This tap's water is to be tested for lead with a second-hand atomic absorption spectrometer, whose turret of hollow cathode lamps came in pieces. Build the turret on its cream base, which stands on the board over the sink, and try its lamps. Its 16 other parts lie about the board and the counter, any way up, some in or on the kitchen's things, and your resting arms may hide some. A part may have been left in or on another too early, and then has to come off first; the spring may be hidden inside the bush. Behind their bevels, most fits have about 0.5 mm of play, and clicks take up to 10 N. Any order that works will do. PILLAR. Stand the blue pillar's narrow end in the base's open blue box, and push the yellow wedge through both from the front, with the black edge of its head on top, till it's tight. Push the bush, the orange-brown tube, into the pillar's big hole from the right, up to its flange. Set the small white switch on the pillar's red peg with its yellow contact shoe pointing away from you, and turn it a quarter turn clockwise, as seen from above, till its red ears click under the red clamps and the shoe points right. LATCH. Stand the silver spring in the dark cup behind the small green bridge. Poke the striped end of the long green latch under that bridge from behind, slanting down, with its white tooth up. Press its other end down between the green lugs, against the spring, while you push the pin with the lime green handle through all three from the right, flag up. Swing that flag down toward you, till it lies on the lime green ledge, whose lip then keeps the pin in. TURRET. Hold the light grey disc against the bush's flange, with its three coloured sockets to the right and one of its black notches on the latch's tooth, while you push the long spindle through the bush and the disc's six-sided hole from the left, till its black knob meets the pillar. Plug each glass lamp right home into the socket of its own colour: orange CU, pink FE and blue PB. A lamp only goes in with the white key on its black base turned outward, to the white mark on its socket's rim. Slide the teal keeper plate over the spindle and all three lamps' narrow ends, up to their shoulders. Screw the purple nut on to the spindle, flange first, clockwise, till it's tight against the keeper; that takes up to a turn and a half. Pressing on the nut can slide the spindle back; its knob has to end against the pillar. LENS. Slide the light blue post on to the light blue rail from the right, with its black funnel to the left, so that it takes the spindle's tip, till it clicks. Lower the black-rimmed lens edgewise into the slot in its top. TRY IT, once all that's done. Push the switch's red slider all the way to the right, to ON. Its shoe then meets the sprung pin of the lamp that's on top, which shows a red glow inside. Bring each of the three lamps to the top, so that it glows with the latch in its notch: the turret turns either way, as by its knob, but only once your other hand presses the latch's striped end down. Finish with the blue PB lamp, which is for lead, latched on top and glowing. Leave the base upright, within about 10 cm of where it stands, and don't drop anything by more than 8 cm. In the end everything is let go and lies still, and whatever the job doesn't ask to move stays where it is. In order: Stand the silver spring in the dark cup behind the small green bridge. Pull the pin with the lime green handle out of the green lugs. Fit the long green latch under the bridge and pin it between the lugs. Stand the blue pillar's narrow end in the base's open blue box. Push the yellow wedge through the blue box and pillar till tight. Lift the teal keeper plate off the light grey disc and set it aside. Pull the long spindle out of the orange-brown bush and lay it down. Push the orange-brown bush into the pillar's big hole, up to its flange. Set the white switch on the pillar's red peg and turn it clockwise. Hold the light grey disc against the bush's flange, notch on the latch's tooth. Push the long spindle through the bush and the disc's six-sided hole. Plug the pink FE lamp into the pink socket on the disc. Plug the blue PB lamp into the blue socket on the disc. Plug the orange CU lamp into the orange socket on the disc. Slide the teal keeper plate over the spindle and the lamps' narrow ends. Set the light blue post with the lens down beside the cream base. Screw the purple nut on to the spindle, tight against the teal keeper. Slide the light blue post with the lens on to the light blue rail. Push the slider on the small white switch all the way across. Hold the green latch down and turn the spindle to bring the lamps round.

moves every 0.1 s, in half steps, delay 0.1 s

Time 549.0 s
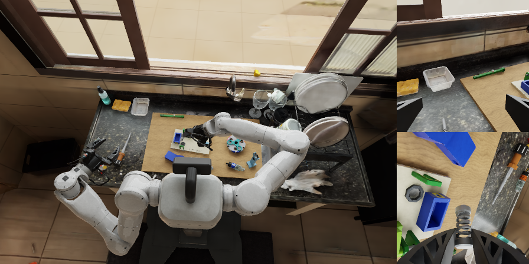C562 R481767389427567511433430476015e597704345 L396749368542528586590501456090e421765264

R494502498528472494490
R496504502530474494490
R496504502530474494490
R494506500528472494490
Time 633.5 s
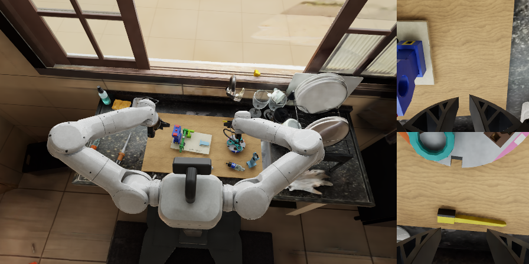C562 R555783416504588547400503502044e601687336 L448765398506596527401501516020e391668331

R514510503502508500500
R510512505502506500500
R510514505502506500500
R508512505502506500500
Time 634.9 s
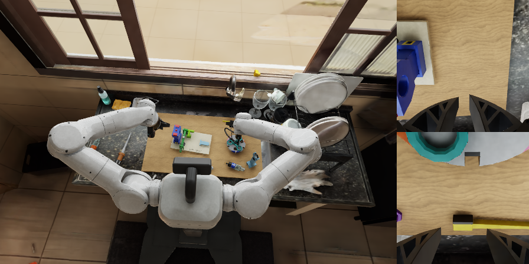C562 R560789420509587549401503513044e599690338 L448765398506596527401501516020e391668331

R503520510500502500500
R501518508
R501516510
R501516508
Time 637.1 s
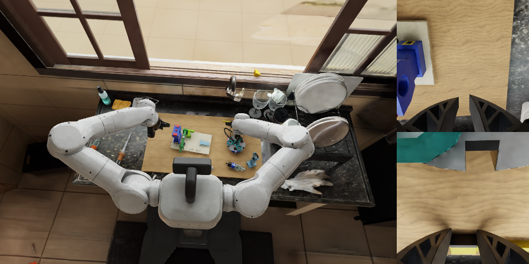C562 R561797424510587549401503514024e596694344 L448765398506596527401501516020e391668331

R500454502
R498454502
R492472503505512512490
R486488501510522521490
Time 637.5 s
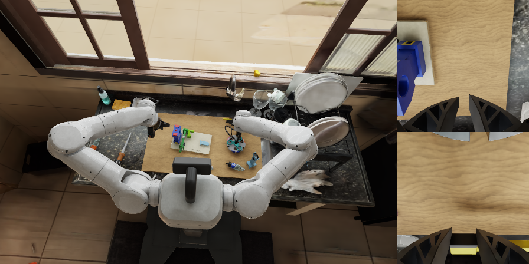C562 R561789424510587549401502516024e598691341 L448765398506596527401501516020e391668331

R486500497508526526490
R484502495508526526490
R480502497508526526490
R478502496506526528490
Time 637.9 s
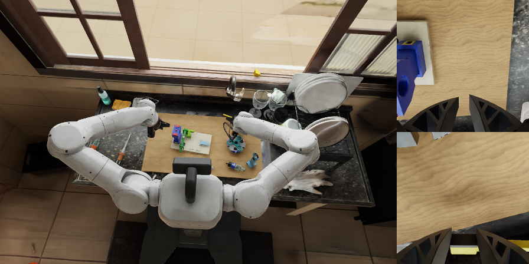C562 R558789424505584553407484534024e600694339 L448765398506596527401501516020e391668331

R476500496506526528490
R476500496506526528490
R474502496506526528490
R474502496506526528490
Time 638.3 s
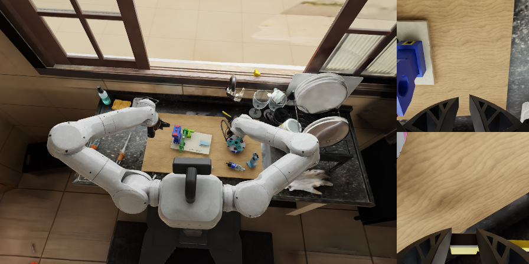C562 R554789423499582557421465550024e602697337 L448765398506596527401501516020e391668331

R471500494504524528490
R472500496504524528490
R470500496504524528490
R470502494504524530490
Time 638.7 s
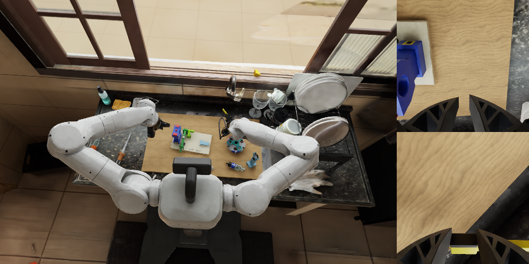C562 R549789423494580560441449562024e604702336 L448765398506596527401501516020e391668331

R468500496504524530490
R470500496502524530490
R468498496502522530490
R470500494502524530490
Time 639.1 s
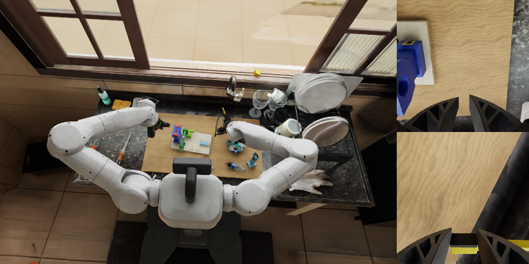C562 R543789422489576564465437569024e605707335 L448765398506596527401501516020e391668331

R468500494502524530490
R468500494500522530490
R468500496500522530490
R470500496500522530490
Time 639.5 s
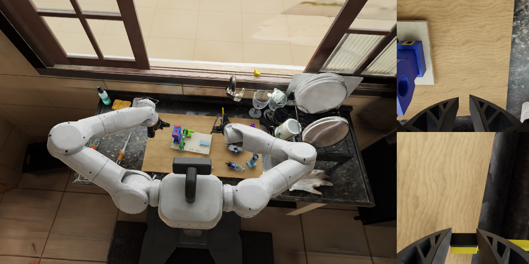C562 R537789421484573567492432573024e605713334 L448765398506596527401501516020e391668331

R468500494500520532490
R470498496500522532490
R472500496498522532490
R470500496498520532490
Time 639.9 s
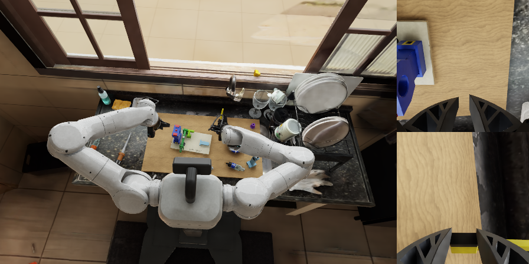C562 R531789420479569569519433572024e605720332 L448765398506596527401501516020e391668331

R468500496498520532490
R468498496496520532490
R468498494496518532490e496520498
R470498496498518532490
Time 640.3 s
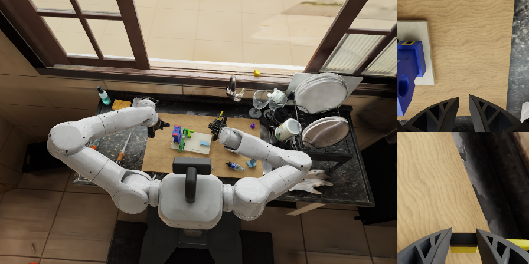C562 R525789419474565571545443568024e604726331 L448765398506596527401501516020e391668331

R472500496496518532490
R472500496494518534490
R474498498494518534490
R476500496494518532490
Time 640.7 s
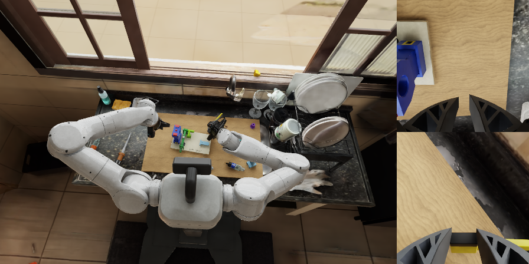C562 R520789418468560573566458563024e604731329 L448765398506596527401501516020e391668331

R478500498494518532490
R480500497494516530490
R490500499497510518490
R492500501497510518490
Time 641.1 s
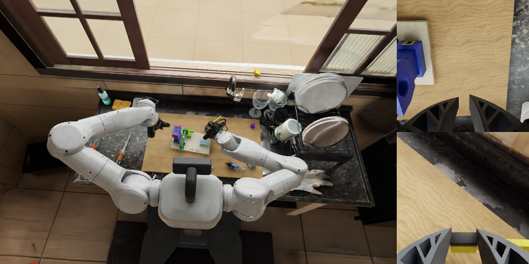C562 R515789417464556575580476555024e603735328 L448765398506596527401501516020e391668331

R488500499494512527490
R490500499495510520490
R492500501496512522490
R488500501492514531490
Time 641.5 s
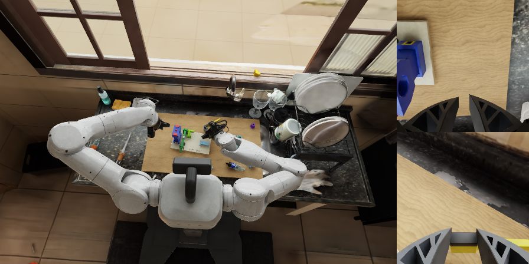C562 R513789417461552576586491550024e603737326 L448765398506596527401501516020e391668331

R494502500495510520490
R500500502498504506490
hold
hold
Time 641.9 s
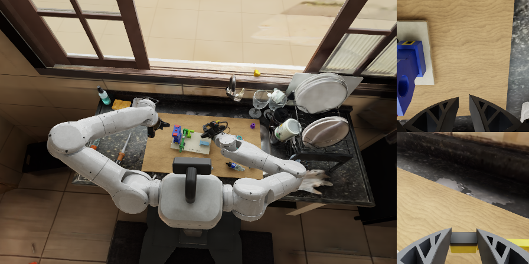C562 R512789417460550576589503545024e602738325 L448765398506596527401501516020e391668331

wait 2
R500508502502500500490
R500516500
R500522496502498502490
R498514496
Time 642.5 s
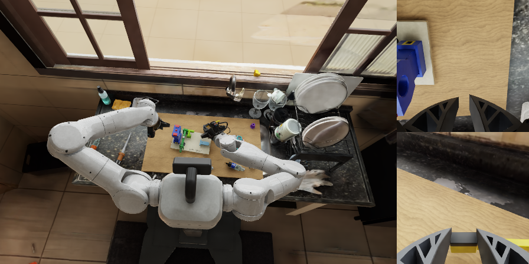C562 R512791417460549577589502545024e602739325 L448765398506596527401501516020e391668331

R500514498
R500514498
R500518496502500500490
R500518496
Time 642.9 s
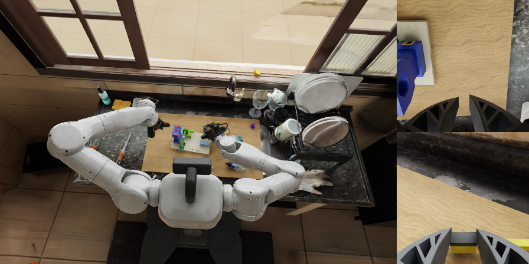C562 R512793417459548578589502546024e602740325 L448765398506596527401501516020e391668331

R498514496
R498506498
hold
hold
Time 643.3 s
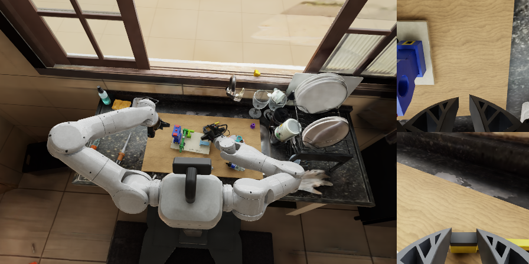C562 R512795417459547578589502546024e601740324 L448765398506596527401501516020e391668331

hold
R500502500500498502514
R500500500500498502512
R504502500500500500510
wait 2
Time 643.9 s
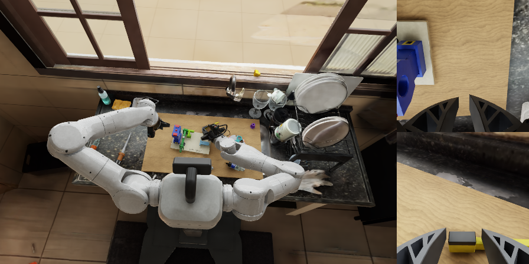C562 R512795417458547578589502546034e602740324 L448765398506596527401501516020e391668331

hold
R503494492
R509488481
R510486477
R512486477
R512484477
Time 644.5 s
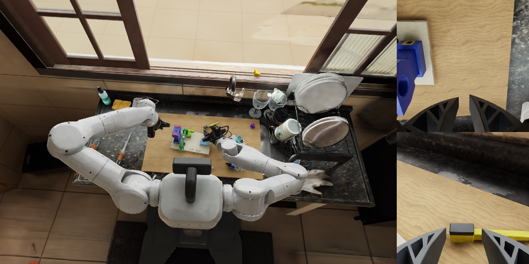C562 R514793413458547578589502546035e604738322 L448765398506596527401501516020e391668331

R512484477
R505488488488510503500
R500492498476520506500
R488484507476524508500
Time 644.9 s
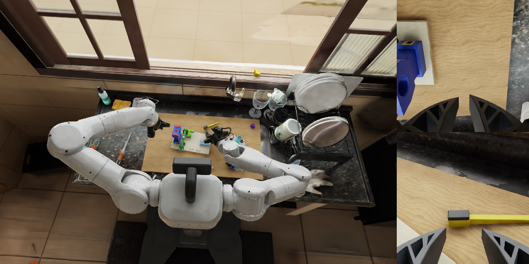C562 R517792409462553576591506541035e606737320 L448765398506596527401501516020e391668331

R487482509476524508500
R484484507476524508500
R487482509478526508500
R485484509480528507500
